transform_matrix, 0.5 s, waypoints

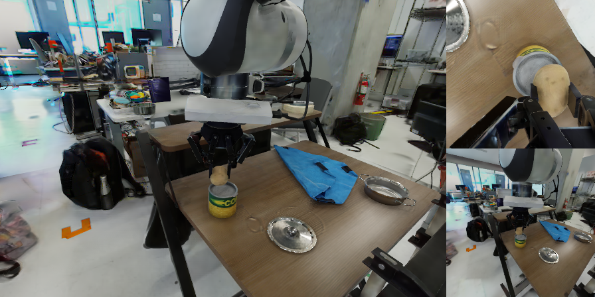R 646 217 97, 0 3 -100, 51 86 2, 30. Camera 275 438 355, 77 -48 -42, -51 -86 3
matrix: -0.863 0.505 -0.004 0.646 0.505 0.863 0.025 0.217 0.017 0.020 -1.000 0.097; gripper: 0.030

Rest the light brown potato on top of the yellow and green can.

matrix: -0.868 0.496 0.008 0.638 0.496 0.868 0.002 0.213 -0.006 0.005 -1.000 0.079; gripper: 0.000
